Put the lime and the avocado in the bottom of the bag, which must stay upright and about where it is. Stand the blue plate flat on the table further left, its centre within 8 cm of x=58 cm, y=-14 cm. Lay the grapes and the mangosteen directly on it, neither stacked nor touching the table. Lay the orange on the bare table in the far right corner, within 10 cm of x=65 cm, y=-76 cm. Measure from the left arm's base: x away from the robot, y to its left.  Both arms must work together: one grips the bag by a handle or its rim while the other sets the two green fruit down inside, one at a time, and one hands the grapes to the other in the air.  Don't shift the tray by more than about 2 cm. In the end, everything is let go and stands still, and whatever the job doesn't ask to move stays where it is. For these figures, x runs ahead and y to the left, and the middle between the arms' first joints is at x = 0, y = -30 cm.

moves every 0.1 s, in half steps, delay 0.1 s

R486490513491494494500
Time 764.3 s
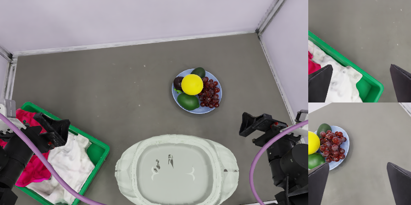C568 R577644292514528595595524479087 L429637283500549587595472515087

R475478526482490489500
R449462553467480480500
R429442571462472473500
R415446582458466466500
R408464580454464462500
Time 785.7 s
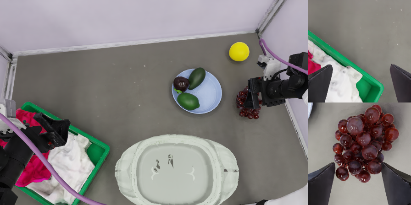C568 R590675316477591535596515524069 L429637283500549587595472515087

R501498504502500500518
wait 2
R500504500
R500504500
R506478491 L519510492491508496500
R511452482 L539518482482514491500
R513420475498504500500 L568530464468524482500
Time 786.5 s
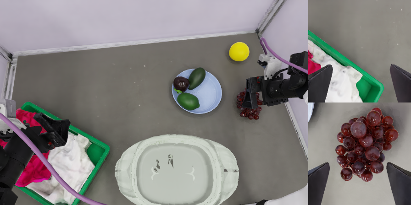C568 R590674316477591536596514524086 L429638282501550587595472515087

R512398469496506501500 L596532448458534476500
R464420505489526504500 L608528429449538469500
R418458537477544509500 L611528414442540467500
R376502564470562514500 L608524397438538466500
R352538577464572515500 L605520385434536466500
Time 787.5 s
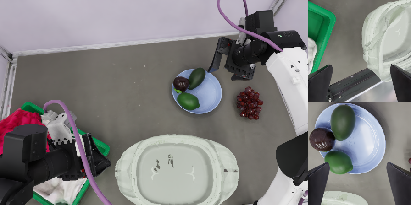C568 R555658337484591539594526479086 L461647257544582537587451503087

R437596553490554502500 L534520469477504488500
R477584537493540497500 L516508478486500491500
R498556529497528495500 L511502484490500492500
R508530521501518494500 L509502484493502493500
R509522514501512494500 L509504484493502493500
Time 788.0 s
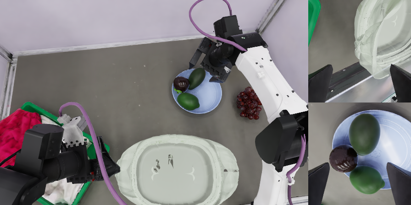C568 R543668343488592537586529457086 L466650254548583528586449506087

R508522511500510492500 L507504486493502495500
R508522509498508492500 L506502489
R507522507498508492500 L503498493
R505522503497504495500 L501500494
R502518500 L501500496
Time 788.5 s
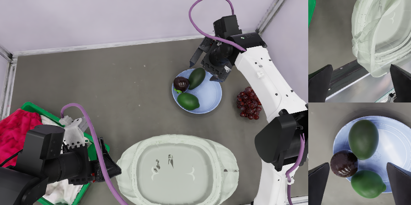C568 R544669345492592539584527454086 L467650253550582526584446507087

R498510498
R495502497
R495500497
R498498498
hold
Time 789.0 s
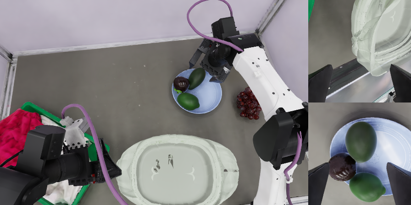C568 R544671345493592538584526453086 L467650252550583525584447507087

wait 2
R512514510500506502500 L510514498
R523528522499512504500 L521528494
R520548531499512504500 L531544500
R517568533496510503500 L532548516506496501500
R511566533498508502500 L527536531510492500500
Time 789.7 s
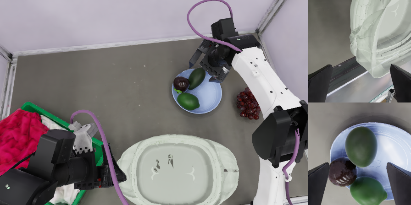C568 R544674347494592538583526451086 L471655249551584520584447507087

R504552530501506504500 L524530538510492500500
R500532529505504503500 L522526538510492500500
R500522529507504503500 L522526536509494502500
R501514524505502503500 L514520530507494503500
R504506518 L507512527507496503500
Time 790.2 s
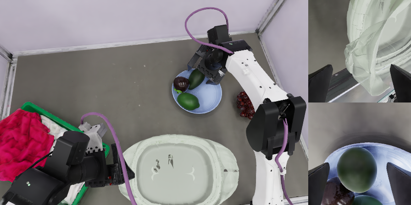C568 R545685350494593537582525449086 L476660251551583522584446507087

R506500511 L500508522507496503500
R506498507 L500506518507496503500
R506496507 L497506517505496503500
R505496505 L497506515505496503500
R505496505 L498506513
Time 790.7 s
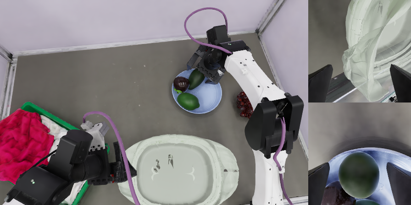C568 R544686352494593537582526449086 L476661253551583524584446507087

R505498503 L498504509
L499504504
hold
hold
hold
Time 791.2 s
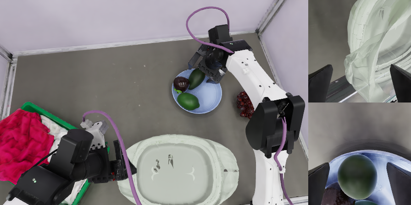C568 R546685352494592538582526448086 L476661254550583526585447507087

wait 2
R499482494
R502466487
R502450481
R505432474
R504414471
R506398470
R506390470
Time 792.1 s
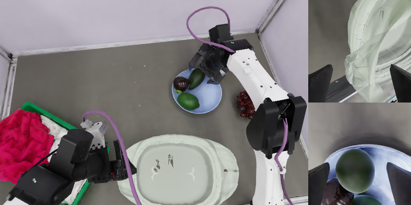C568 R546683350494593536581525448086 L476661254550583526585447507087

R506394468
R504420471
R505446474
R505464476
R504472481
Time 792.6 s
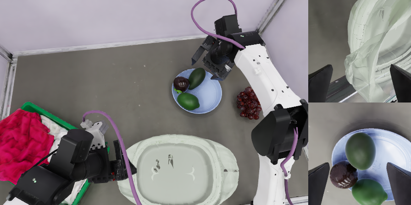C568 R546672348494592538581527448086 L476661254550583526585447507087

R503470483
R503470485
R504470487
R502474491
R501488494
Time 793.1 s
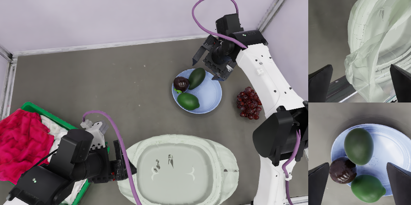C568 R547669347494592538581527448086 L476661254550583526585447507087

R499502496
R500514498
R500516498
R500514498
R500514498
R500514498
R500514498
R500514498
R500512500
R500510500
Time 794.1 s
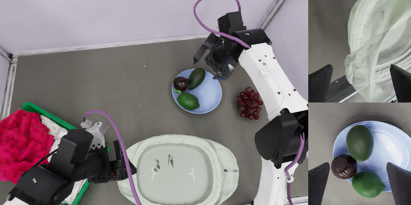C568 R547667346494592539581527448086 L476661254550583526585447507087

R500508502
R498508502
R498508502
R498508502
R500508502
R500506502
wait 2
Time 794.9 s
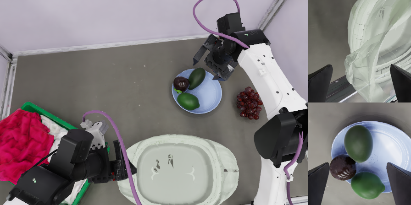C568 R547668346494592538581526448086 L476661254550583526585447507087

hold
R508516498503504504500
R517532493501508506500
R516546499501510506500
R510526518509508506500
R503506544517506505500
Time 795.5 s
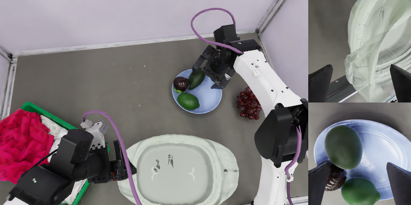C568 R548679342494595531580523445086 L476661254550583526585447507087

R499514547517504503500
R494520540511502502500
R493528534506502501500
R490524531
R487510535506502501500
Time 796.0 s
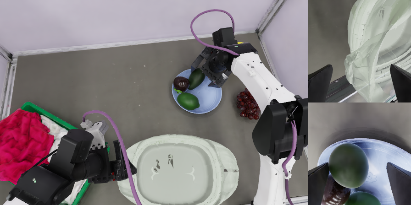C568 R547685347493593535579527445086 L476661254550583526585447507087

R491488535509502502500
R493486528508502500500
R495486517506502501500
R496486513
R496486513
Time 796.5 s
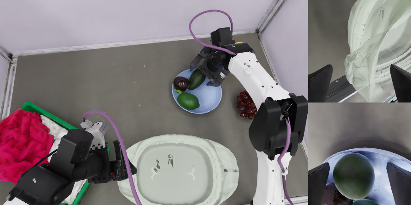C568 R546687350493593536578528444086 L476661254550583526585447507087

R496486513
R496488513
R498488511
R497492507
R498496502
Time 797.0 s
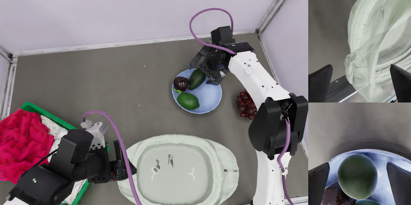C568 R546686352493592538578529444086 L476661254550583526585447507087

hold
R501480494
R502464489
R505446483
R507430476
R508414470
R508398468
R508390470
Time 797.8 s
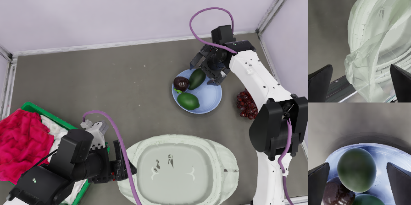C568 R546683350493593536578528444086 L476661254550583526585447507087

R508392470
R507418472
R507444474
R506462478
R505468483
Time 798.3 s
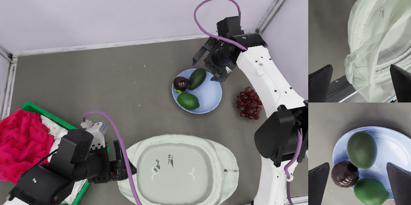C568 R547672348492592538578530445086 L476661254550583526585447507087

R505468485
R505468487
R504468489
R503472493
R501484496
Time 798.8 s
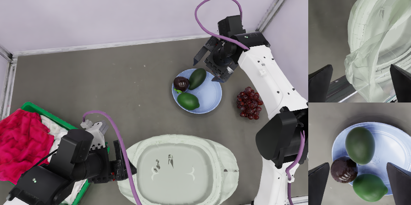C568 R547669346493592538578529444086 L476661254550583526585447507087

hold
R500512498
R500512500
R500512500
R500512500
R500512500
R500512500
R500512500
R500510500
R500510500
R500510500
R500510500
R500510500
R500510500
R500510500
R500510500
R500508500
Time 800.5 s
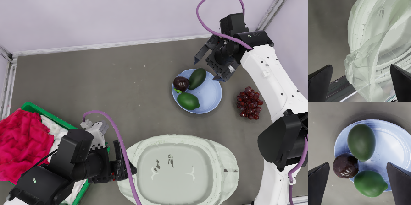C568 R547667346493592539578530445086 L476661254550583526585447507087

R500506500
hold
hold
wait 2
R506518499500500498500
R511536496497500496500
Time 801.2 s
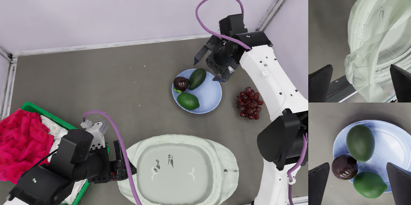C568 R547668346493592539578529444086 L476661254550583526585447507087

R509554504
R507554517
R504552532
R505558534
R502548532
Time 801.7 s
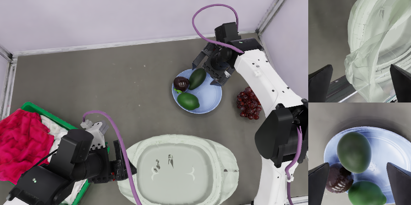C568 R547678346494593536578527444086 L476661254550583526585447507087

R502536528
R500524529
R496512531
R496496531508500500500
R497492525508500498500
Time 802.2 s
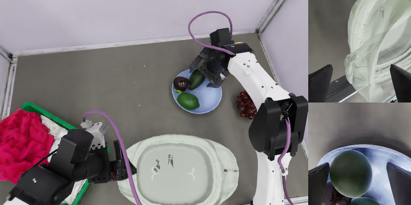C568 R546687349494594535578526443086 L476661254550583526585447507087

R500494518
R499494516
R499492516
R499494515
R500494512
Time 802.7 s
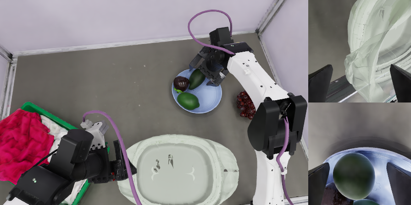C568 R546687351494593536578527444086 L476661254550583526585447507087

R500494508
R501494506
R501494504
R500496500
R500496500
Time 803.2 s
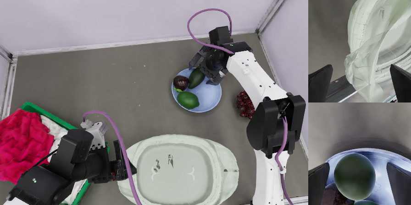C568 R546687352495593537578527444086 L476661254550583526585447507087

R500496500
R500496500
R500496500
R500496500
R500496500
R500496500
R500496500
R500496500
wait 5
R501480494
R504462487
R504446481
R505428474
R504412471
R502406469
R502408469
R502412469
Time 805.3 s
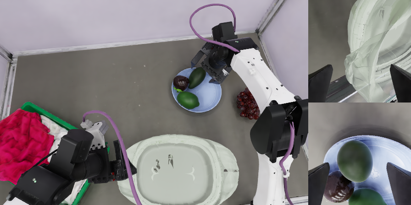C568 R547678349496593538578526444086 L476661254550583526585447507087

R501434473
R502454477
R500470482
R499478484
R499476486
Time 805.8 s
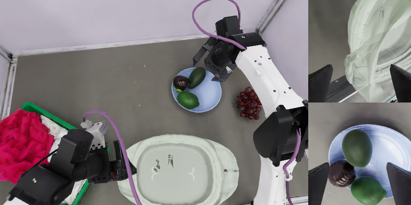C568 R547672347496593538578526444086 L476661254550583526585447507087

R498476488
R498476490
R496478493
R495486497
R496496499
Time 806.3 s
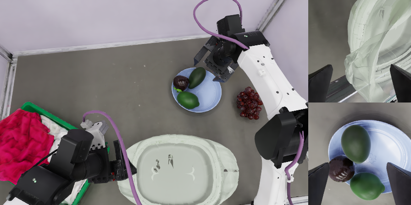C568 R548669346496593538578526444086 L476661254550583526585447507087

R496504501
R496506501
R496506501
R498506500
R498506500
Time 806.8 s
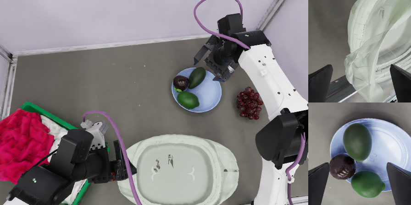C568 R547668346495592538578527444086 L476661254550583526585447507087

R498506500
R500506502
R500506502
R500506502
R500506502
R500506502
R500506500
R500508500
R500508500
R500508500
R504526497
R505546497
R503564504
R502572510
R501562524
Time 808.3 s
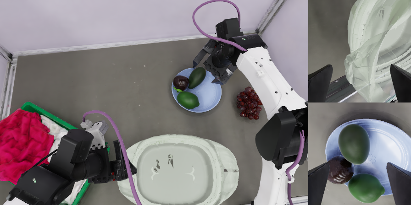C568 R547673345495593537578526444086 L476661254550583526585447507087

R499570527
R498570521
R495560517
R493548518
R490534522
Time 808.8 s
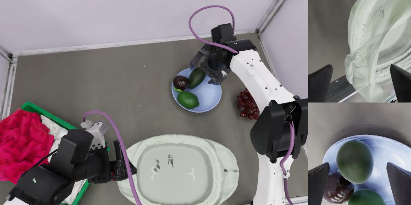C568 R546682349495593537578526444086 L476661254550583526585447507087

R490518522
R491506516
R496502509
R497500507
R498500509
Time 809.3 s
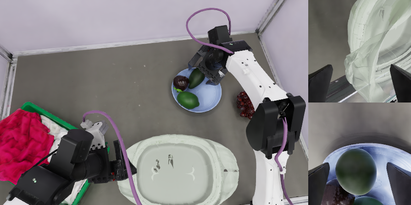C568 R545685351495593536579526444086 L476661254550583526585447507087

R498500509
R499500506
R499502504
R498502502
hold
R502504498
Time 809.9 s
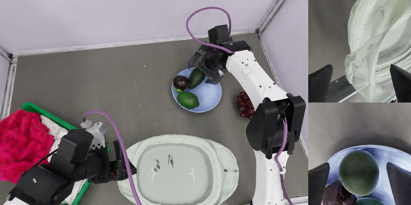C568 R545685352495592538579527444086 L476661254550583526585447507087

R502504498
R502504500
R504504497
R504504497
hold
hold
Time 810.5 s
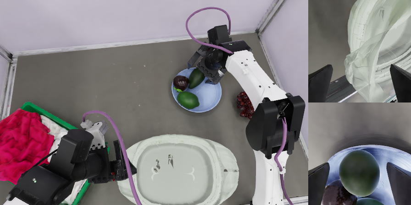C568 R545685352495592538578527444086 L476661254550583526585447507087

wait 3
R502502500498500500460 L500500500500500500460
R502502500498500500460 L500500500500500500460
R502502498498500500460 L500500502500500500460
R502500500498500500460 L500500500500500500460
R502500500498500500460 L500500500500500500460
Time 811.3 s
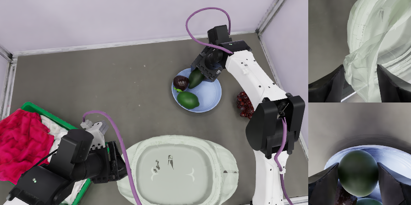C568 R545685352495592538578527444055 L476661254550583526584447507047

R502500500498500500460 L500500500500500500460
L500500500500500500460
hold
R500470498504500501490
R500440500509500502490
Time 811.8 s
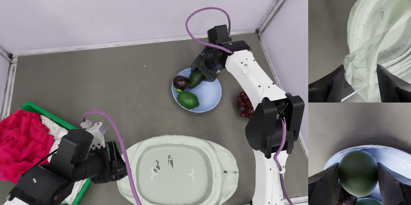C568 R545685352495593537578527444055 L476661254550583526584447507046

R500402500515500505490
R500364500520500506490
R491328496526498507490
R480302492530498506490
R455318448522492500490
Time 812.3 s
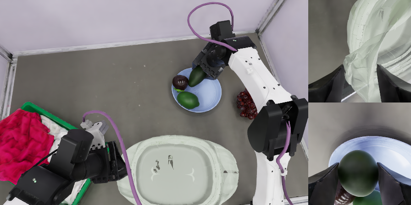C568 R545676351494592540578529445055 L476661254550583526584447507046

R432348404513486491490
R417384360503480483490
R418410337495480476490
R439428331494482473490
R459434335496484468490
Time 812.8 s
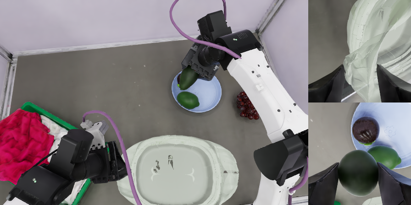C568 R529653334493589544586528457055 L476661254550583526584447507046

R474440332499484465490
R480440331501484465490
R491446324505482464490
R499450325507482462490
R513460324510478459490
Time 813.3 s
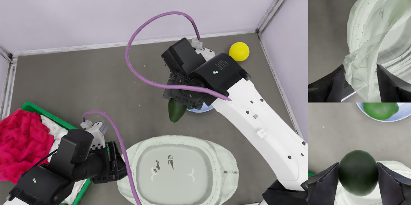C568 R518643302501591542596511473055 L476661254550583526584447507046

R522466326514476458490
R539484329522472455490
R549494337528470456490
R559534378531474463490
R562566422533478471490
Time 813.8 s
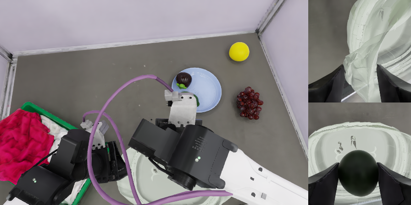C568 R516641266510586549599489498055 L476661254550583526584447507046

R554596477527490482490
R529604514524498495490
R506606531522502506490
R495608536518502509490
R495604536516500511490
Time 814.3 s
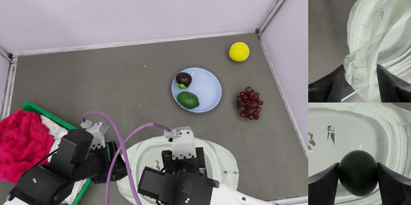C568 R525662258518581556597475505055 L476661254550583526584447507046

R493604538514500509490
R495586534514498507490
R493570528513498504490
R497548523513498504490
R500536520511498502490
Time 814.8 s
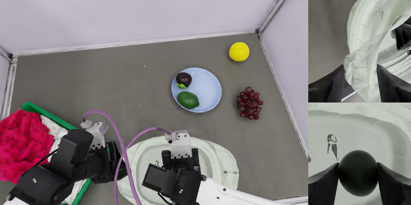C568 R524679261515580558598479504055 L476661254550583526584447507046

R510522518510498500490
R513512516509500496490
R515508511509500496490
R515508511509502496490
R516508511509502496490
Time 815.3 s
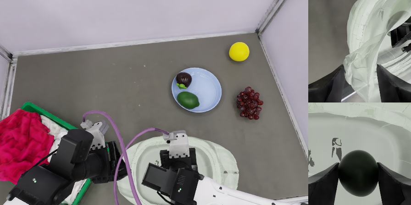C568 R522682262513580558598481505055 L476661254550583526584447507046

R516508511509502496490
R515508511507500496490
R514504507505500497490
R513504505
R513502504
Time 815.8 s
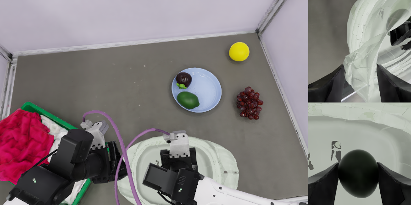C568 R523683263513579560598481504055 L476661254550583526584447507046

R513500502
R512498500
R510498500
R510498498
R508498498
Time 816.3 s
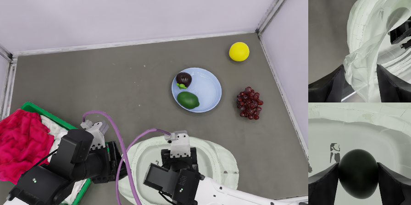C568 R523683264513578562598481503055 L476661254550583526584447507046

R508498498
R504498499
R504498497
hold
hold
R496498499
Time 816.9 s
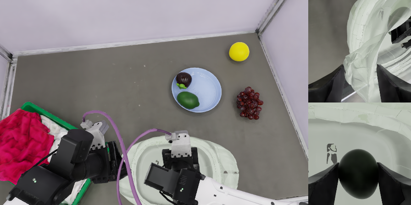C568 R524683264514577562598479503055 L476661254550583526584447507046

R494498499
R492498500
R492498500
R492498500
R492498500499500504519
R494498499498502502519
